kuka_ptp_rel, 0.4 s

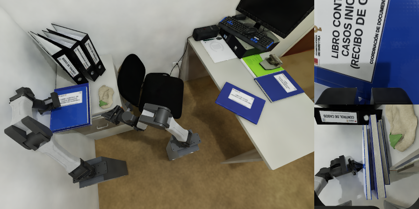R joints 56 126 50 71 7 90, 286 153 81, 66 74 -9, -5 -7 -100, 59. L joints 23 129 112 -61 11 107, 457 514 61, 26 -9 -96, -96 -10 -25, 0. Camera -92 -87 906, 41 -12 -91, -29 -96 0

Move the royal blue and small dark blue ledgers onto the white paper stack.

R: GRIP(58.7)
L: PTP_REL {A1 0.00, A2 -0.61, A3 -1.14, A4 0.49, A5 1.32, A6 -0.48}
